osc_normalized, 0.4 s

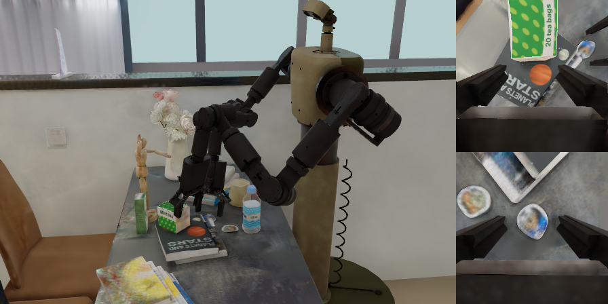R 411 48 22, 12 21 -97, 87 -50 -1, 76. L 489 213 125, 19 -18 -97, -71 -71 0, 76. Camera 492 1494 791, -10 -93 -34, -99 10 0

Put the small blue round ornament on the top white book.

[0.010, 0.006, -0.023, 0.000, -0.001, 0.000, -1.00, 0.000, 0.000, 0.000, 0.000, 0.000, 0.000, -0.99]
